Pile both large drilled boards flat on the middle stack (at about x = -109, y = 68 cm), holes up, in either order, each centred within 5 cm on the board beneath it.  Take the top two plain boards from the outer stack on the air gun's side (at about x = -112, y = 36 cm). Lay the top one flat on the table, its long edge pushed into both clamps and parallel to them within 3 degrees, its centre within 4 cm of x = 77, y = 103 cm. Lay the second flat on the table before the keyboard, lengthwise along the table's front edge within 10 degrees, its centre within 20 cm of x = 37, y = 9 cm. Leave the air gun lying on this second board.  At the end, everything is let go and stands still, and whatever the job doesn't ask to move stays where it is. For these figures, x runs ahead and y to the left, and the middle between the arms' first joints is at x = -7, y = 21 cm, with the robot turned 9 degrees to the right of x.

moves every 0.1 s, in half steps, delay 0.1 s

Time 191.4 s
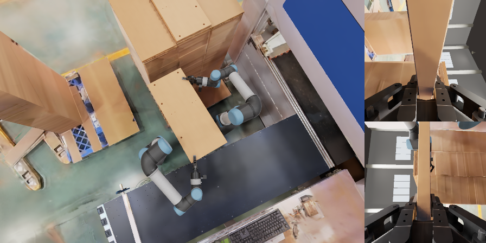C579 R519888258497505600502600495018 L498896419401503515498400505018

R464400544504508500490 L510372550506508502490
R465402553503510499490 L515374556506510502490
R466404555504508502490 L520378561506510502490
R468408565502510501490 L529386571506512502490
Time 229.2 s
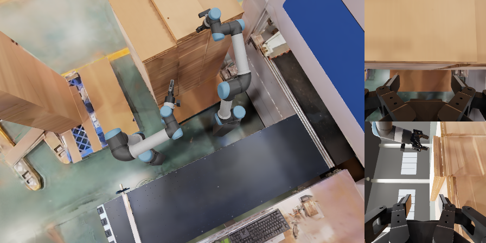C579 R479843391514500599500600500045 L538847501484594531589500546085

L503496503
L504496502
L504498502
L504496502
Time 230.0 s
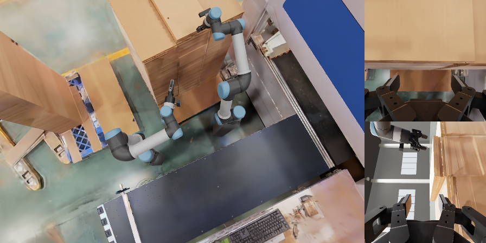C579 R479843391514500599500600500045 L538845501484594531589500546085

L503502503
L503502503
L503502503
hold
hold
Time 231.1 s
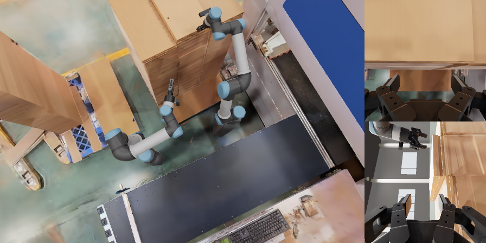C579 R477845394514500599500600500045 L539845501484594530589500546085

R423558626500492500500
R396570639500492500500
R371576641500492500500
R356578632500492500500
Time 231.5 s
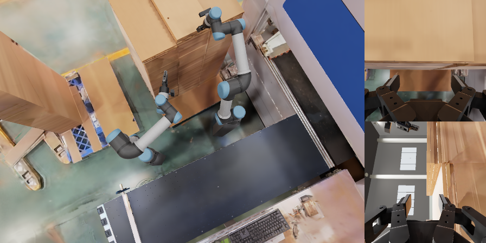C579 R463856417509500600500600500045 L539845501484594531589500546085

R349576617500492500500
R355568593500494500500
R379556566
R418536540500496500500
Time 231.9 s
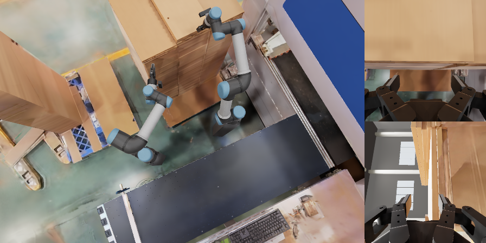C579 R436869437505500600500600500045 L539845501484594531589500546085

R463516517
R490504504
hold
hold
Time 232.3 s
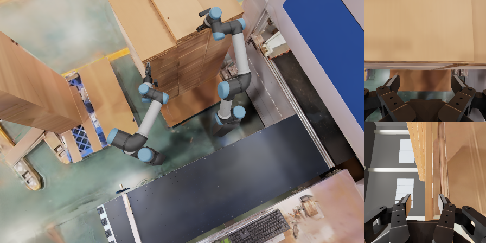C579 R429872440504500600500600500045 L539845501484594531589500546085

hold
R502500512487500501460
R505500524471500501460
R504498521473500502460
R504496521474500500472
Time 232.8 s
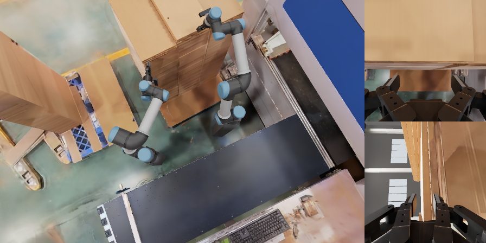C579 R430872443504510599500599490022 L539845501484594531589500546085

R505498524471500501486
R506498522474500500500
R497500518488500502500
R490498518
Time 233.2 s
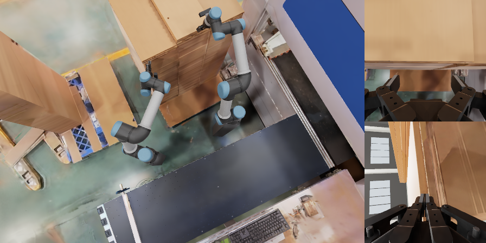C579 R431872446504526597499597474002 L539845501484594531589500546085

R488498523
R490498520
R487498516
R484498513
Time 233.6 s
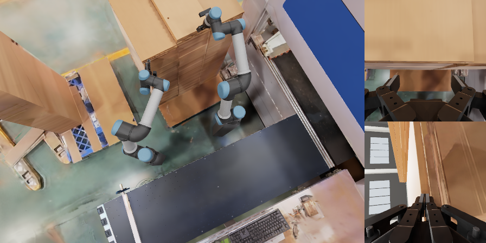C579 R429872450503526597499597474002 L539845501484594531589500546085

R476498510
R473498508500502500499
R466498508
R476500505
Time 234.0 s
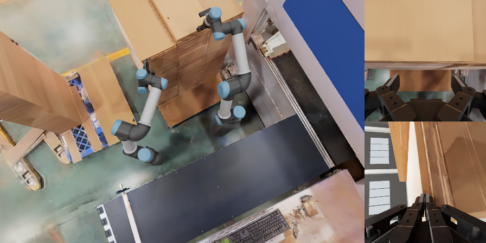C579 R425872451504526596498597474002 L539845501484594531589500546085

R475500507500502500499
R473500508
R464500509500504500499
R474500504
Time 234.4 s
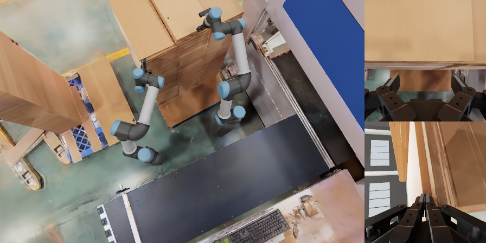C579 R421872452506526596498597474002 L539845501484594531589500546085

R474500506
R473500508500502500499
R464500509
R474500506
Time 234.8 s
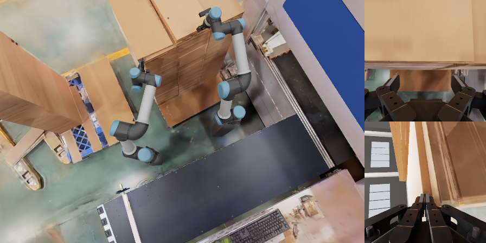C579 R416872453508526596498597474002 L539845501484594531589500546085

R474502506500500500499
R471502507500502500499
R464502509
R474502506
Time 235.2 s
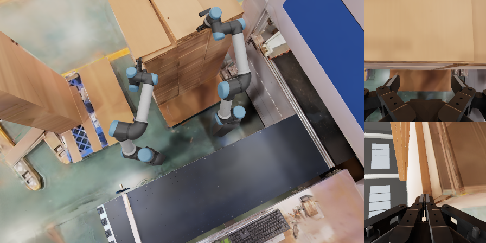C579 R412872454510526596498597474002 L539845501484594531589500546085

R475502507500502500499
R471502507
R464502509500504500499
R474502506
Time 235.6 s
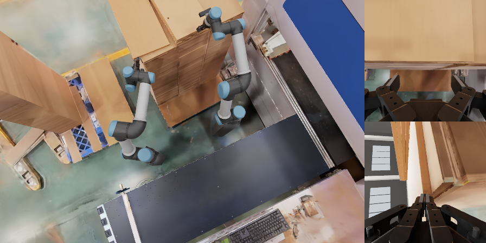C579 R407872455512525596497597475002 L539845501484594531589500546085

R474502506
R471502507499502502499
R466502508
R474502506
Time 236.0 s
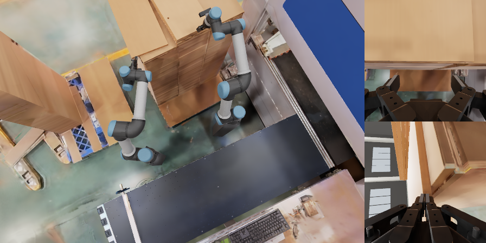C579 R403872456513526596496597475002 L539845501484594531589500546085

R488502497
R500502489
R503502488
R495498491505500498540
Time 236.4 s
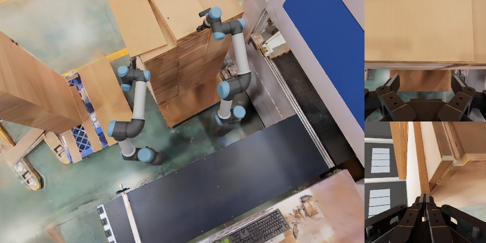C579 R401872456513526596496597474002 L539845501484594531589500546085

R488498493512500496540
R484496491514500497540
R486494492514500497530
R486494492513500499519
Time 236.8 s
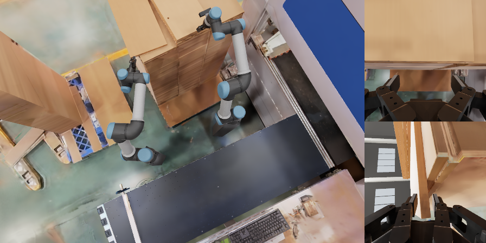C579 R400873455514521597497598479026 L539845501484594531589500546085

R488494493512500498507
R490494494509500499500
R492492494507500499500
R492494494509500499500
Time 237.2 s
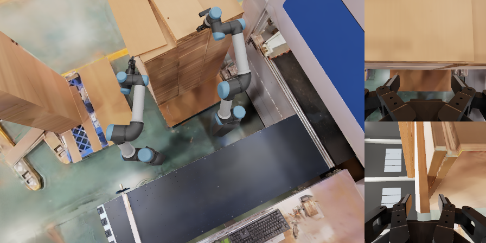C579 R397874454514514598498599486045 L539845501484594531589500546085

R492492494510500498500
R492494494509500499500
R494492493507500499500
R494494493506498500500
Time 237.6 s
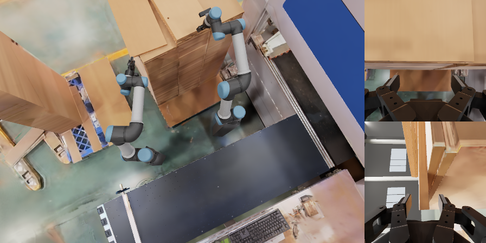C579 R396874454514509599499600491045 L539845501484594531589500546085

R494492493505500498500
R493492495505500498500
R495492496505500498500
R495494496506500500500
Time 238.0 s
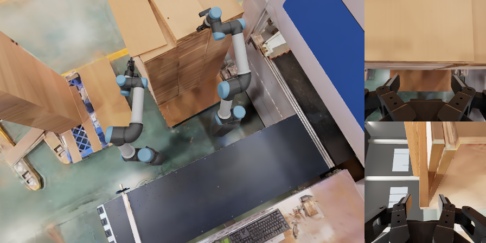C579 R395874453514506599499600494045 L539845501484594531589500546085

R494494493506500500500
R494492493506500500500
R495492496505498498500
R495492496505500498500
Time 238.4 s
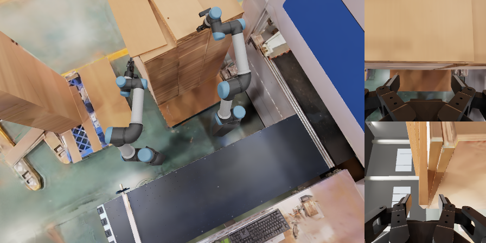C579 R394874453514504599499600496045 L539845501484594531589500546085

R493494495505500498500
R496494494
R497492497
R499490497
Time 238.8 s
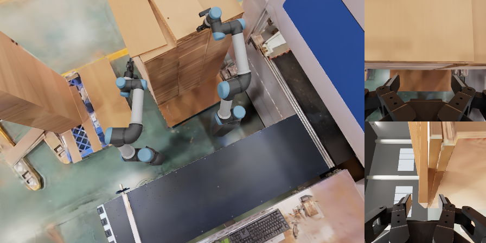C579 R393875453514501599500600499045 L539845501484594531589500546085

R499490497
R499492497
R501492498
R501494498
R501496498
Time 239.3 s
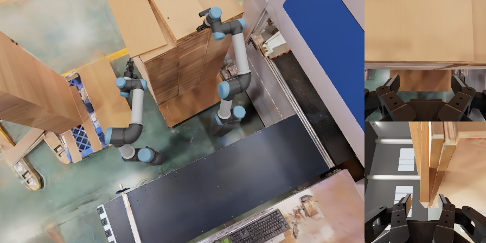C579 R393874453514501599500600499045 L539845501484594531589500546085

hold
hold
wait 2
R502500512
R504500521
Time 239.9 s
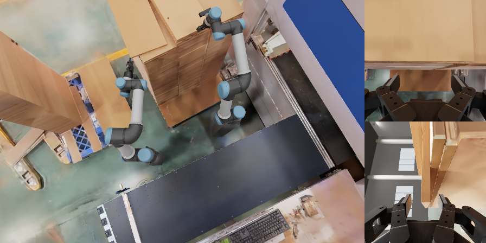C579 R393873453514501599500600499045 L539845501484594531589500546085

R505500530
R506504526
R504506526
R505508524
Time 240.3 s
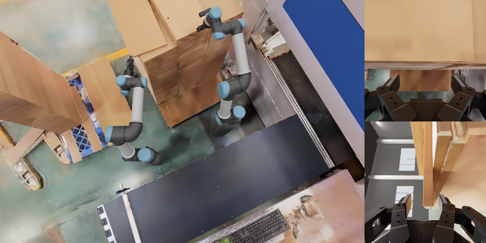C579 R394873457514500599500600500045 L539845501484594531589500546085

R505506524
R504508521
R503508519
R503508519
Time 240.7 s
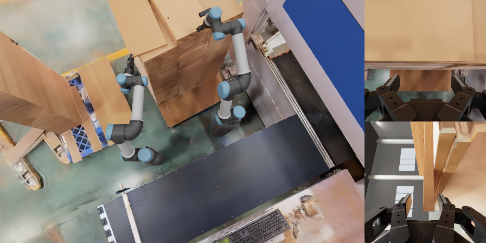C579 R394872460514500599500600500045 L539845501484594531589500546085

R505508515
R503508514
R504508512
R503508514
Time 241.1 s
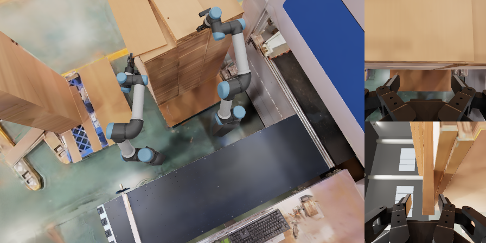C579 R395872462514500599500600500045 L539845501484594531589500546085

R503508514
R501508513
R502508512
R502508510
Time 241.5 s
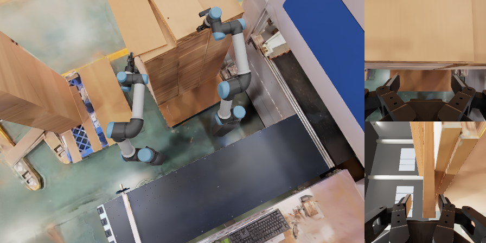C579 R395872464514500599500600500045 L539845501484594531589500546085

R502508510
R502508510
R502510510
R502510510
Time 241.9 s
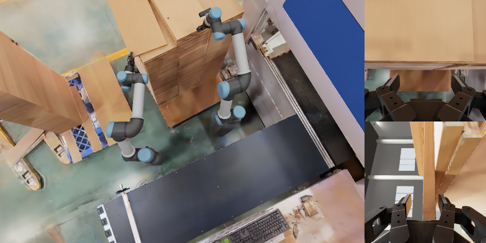C579 R395872465514500599500600500045 L539845501484594531589500546085

R502508510
R502508510
R502508510
R502510510
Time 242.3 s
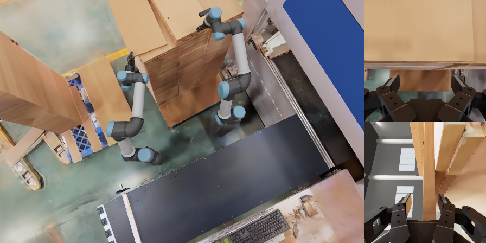C579 R395872466514500599500600500045 L539845501484594531589500546085

R502508510
R501508509
R501508507500500500460
R502510505500500500460
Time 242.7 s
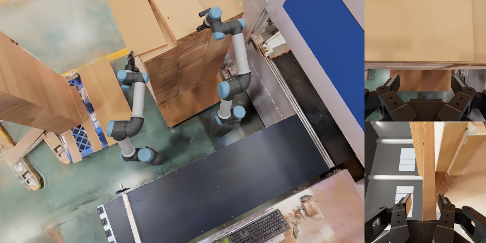C579 R395872467514500599500600500045 L539845501484594531589500546085

R500510504500500500460
R501508503500500500472
R501502503500500500483
R501500503500500500482
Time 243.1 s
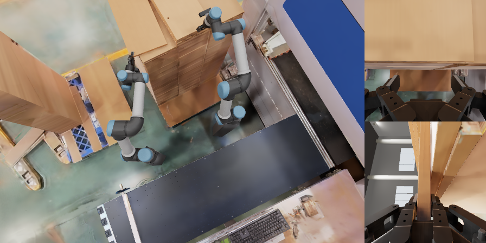C579 R395874467514500599500600500018 L539845501484594531589500546085

R499496502500500500482
hold
R500496500
R500496500
R500496500
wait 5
R505496493
R508496486
R512496477
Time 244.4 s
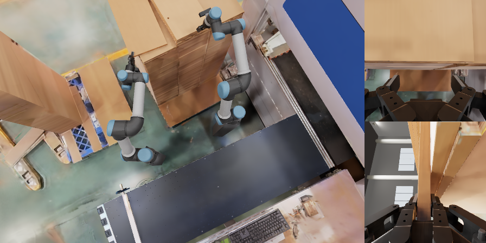C579 R396874467513500599500600500018 L539845501484594531589500546085

R514496471500498500490
R518496468
R518496466
R518496468502498501490
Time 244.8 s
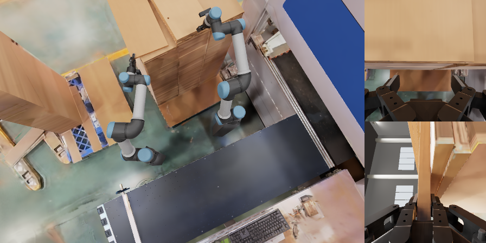C579 R398874462513500599500600500018 L539845501484594531589500546085

R518496466
R513496473
R513496473500498500490
R515496474
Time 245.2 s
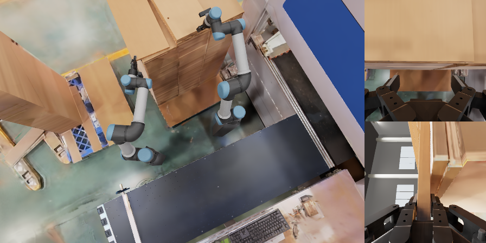C579 R401874458512500599500600500018 L539845501484594531589500546085

R518496468
R518496468500498500490
R518496466
R520496467500496500490
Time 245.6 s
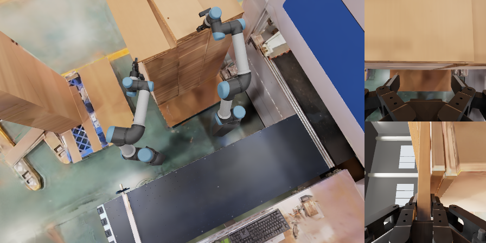C579 R404874454510500599500600500018 L539845501484594531589500546085

R518496466
R517496470
R517496470
R519496471500498500490
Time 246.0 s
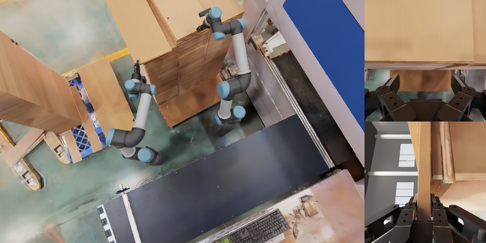C579 R407874449509500600500600500018 L539845501484594531589500546085

R520496467
R519496469500496500490
R519498469
R519498469
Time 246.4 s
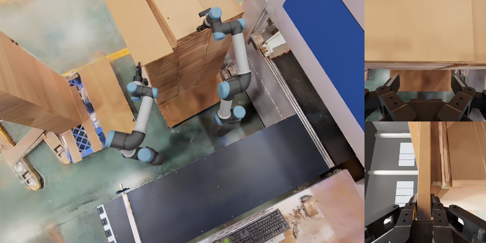C579 R410873444507500600500600500018 L539845501484594531589500546085

R518498468500498500490
R517498470
R519498471
R519498469500498500490
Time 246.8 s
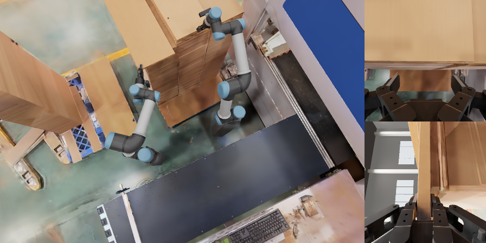C579 R414873439506500600500600500018 L539845501484594531589500546085

R521498470
R521498470500496500490
R519498471
R519498469
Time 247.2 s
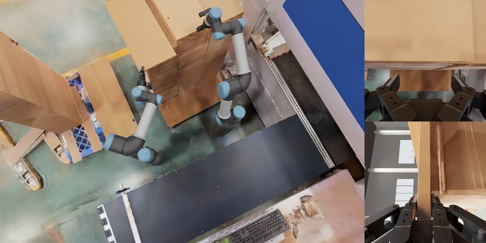C579 R417873434504500600500600500018 L539845501484594531589500546085

R519500469500498500490
R521500472
R519500471
R519500471500498500490
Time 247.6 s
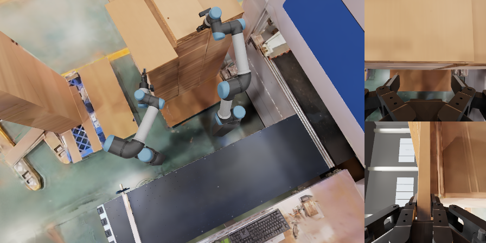C579 R422873429503500600500600500018 L539845501484594531589500546085

R519500469
R521500472500496500490
R519500471
R521502472
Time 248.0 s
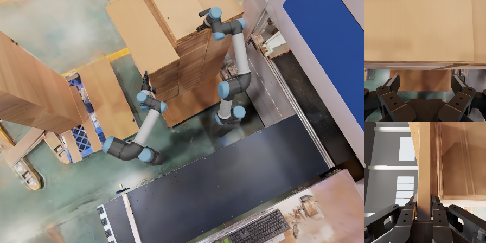C579 R425873425502500600500600500018 L539845501484594531589500546085

R519502469500498500490
R519500471
R519500471
R518500473500498500490
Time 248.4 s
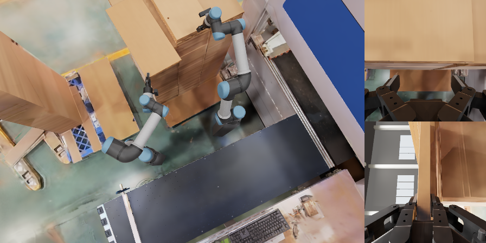C579 R429873420500500600500600500018 L539845501484594531589500546085

R521502472
R521502472499496502490
R519502471
R519502471
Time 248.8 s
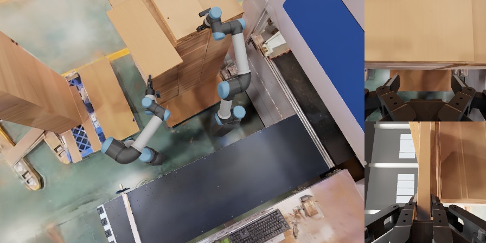C579 R433873415498500600500600500018 L539845501484594531589500546085

R519504471
R519504471498498499490
R519504471
R519502471
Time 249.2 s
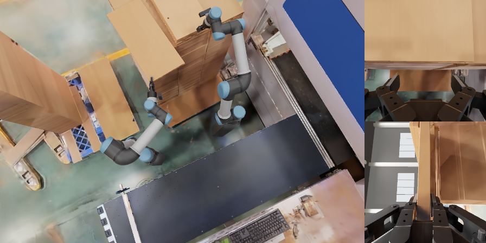C579 R436873411497500600500600500018 L539845501484594531589500546085

R519504471499498502490
R519504471
R519504471
R519504471499498502490
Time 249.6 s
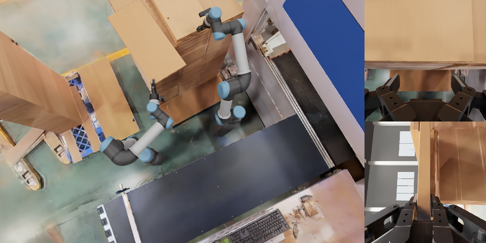C579 R440873406496500600500600500018 L539845501484594530589500546085

R521504472
R520504474
R518504473500498500490
R518504473
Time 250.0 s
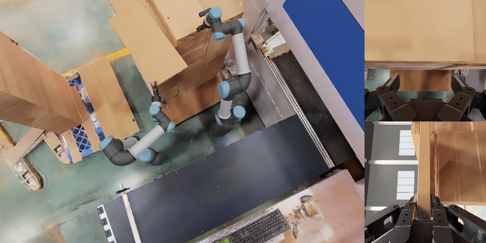C579 R444873401495500600500600500018 L539845501484594530589500546085

R519504471
R518504473497498501490
R519504471
R519504471
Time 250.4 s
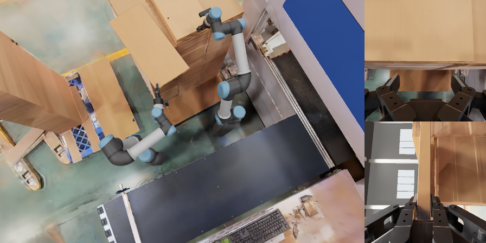C579 R447873397493500600501600500018 L539845501484594530589500546085

R519504471499498502490
R518504473
R518504473
R518504473
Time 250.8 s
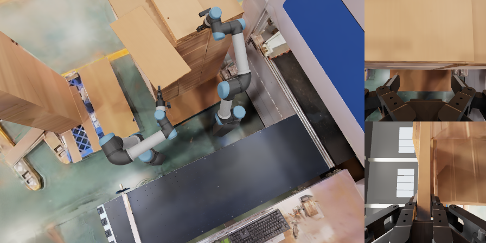C579 R451873392492500600500600500018 L539845501484594530589500546085

R518504473499498502490
R518504473
R516504472
R516506472
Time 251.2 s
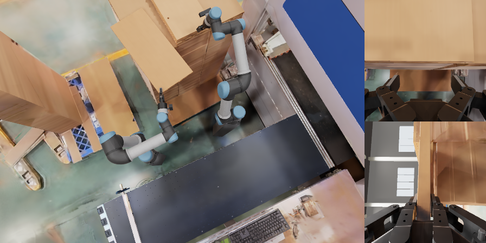C579 R454872388491500600501600500018 L539845501484594530589500546085

R518506473499498502490
R518506473
R518504473
R518504473
